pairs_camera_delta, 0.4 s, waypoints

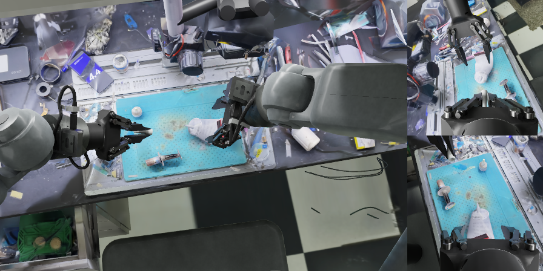R 16 -24 1194, -42 14 90, 20 -95 24, 70. L -112 -7 1130, 64 -6 77, -6 99 12, 12. Camera 1209, 0 -25 -97

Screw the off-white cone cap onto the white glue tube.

R: position x=-16 y=+10 z=+31 rotation rx=-0.8 ry=+2.6 rz=+3.8 grip=-1 | L: grip=-12
